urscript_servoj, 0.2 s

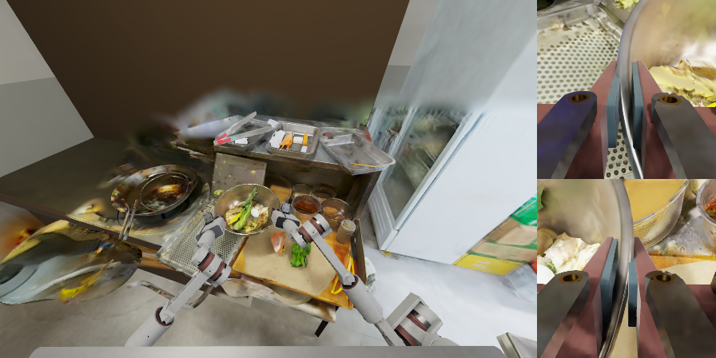R joints 127 -92 -127 -96 -7 77 52, 646 -38 190, 82 14 -56, -5 -95 -30, 6. L joints -90 -94 145 -119 51 88 -70, 605 208 194, 83 13 -54, 34 -89 31, 6. Torso joints 620. Base. Head 0 38. Camera 112 -1 787, 78 0 -62, 0 -100 0
servoj([2.2163, -1.6142, -2.2194, -1.6679, -0.1205, 1.3507, 0.9064]) # right
rq_move(234) # right
servoj([-1.5638, -1.6346, 2.5301, -2.0771, 0.8921, 1.5290, -1.2305]) # left
rq_move(234) # left
set_torso([0.620])
set_base([0.000, 0.000, 0.0000])
set_head([0.0001, 0.6630])

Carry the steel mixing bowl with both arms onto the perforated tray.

servoj([2.2234, -1.6142, -2.2238, -1.6433, -0.0960, 1.3182, 0.8909]) # right
rq_move(255) # right
servoj([-1.5502, -1.6354, 2.5274, -2.0743, 0.9191, 1.5366, -1.2508]) # left
rq_move(255) # left
set_base([0.000, 0.000, 0.0001])
set_head([0.0000, 0.6603])
